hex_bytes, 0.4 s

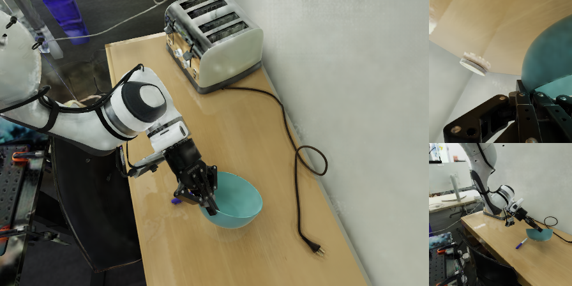R -2 645 161, 48 47 -74, 61 44 67, 4. Camera 804, 0 89 46, 100 0 0

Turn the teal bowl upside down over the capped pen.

77283D6C57BF61C376FFD
